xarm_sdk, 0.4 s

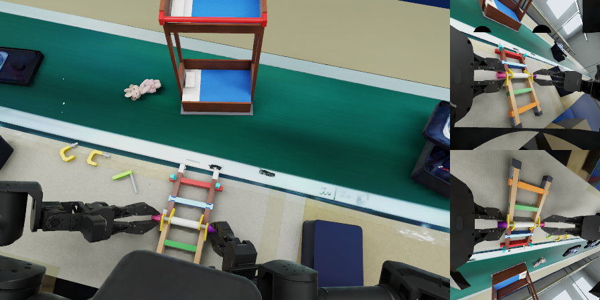R 239 11 39, 45 52 -73, 84 4 54, 20. L 230 186 43, 35 -70 -63, -90 -6 -44, 22. Camera 126 -43 881, 38 10 -92, 25 -97 0
right.set_servo_cartesian([239.1, 11.2, 38.6, 143.5, -24.8, 109.7])
right.set_gripper_position(158)
left.set_servo_cartesian([229.9, 186.5, 42.5, -144.8, -40.1, -110.6])
left.set_gripper_position(172)

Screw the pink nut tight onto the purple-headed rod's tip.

right.set_servo_cartesian([254.2, 14.6, 41.5, 173.7, -29.7, 95.5])
right.set_gripper_position(64)
left.set_servo_cartesian([227.0, 185.1, 41.0, -138.4, -37.7, -114.9])
left.set_gripper_position(0)
